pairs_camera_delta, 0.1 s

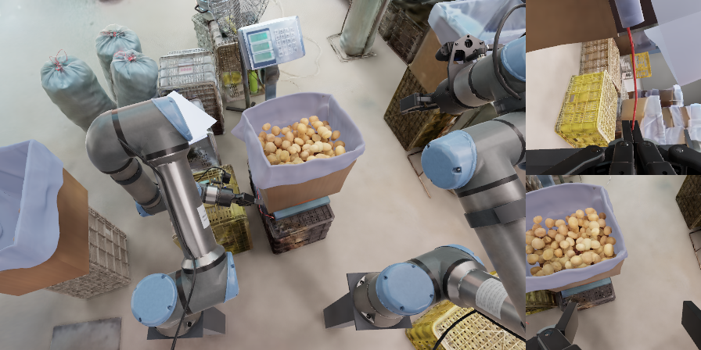R 382 -157 717, -2 2 100, 100 -4 2, 88. L -11 110 1187, 98 16 13, 17 -32 -93, 2. Camera 1754, -3 -50 -87

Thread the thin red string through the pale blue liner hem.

L: position x=-2 y=-12 z=-9 rotation rx=-7.5 ry=+1.2 rz=-0.5 grip=-2
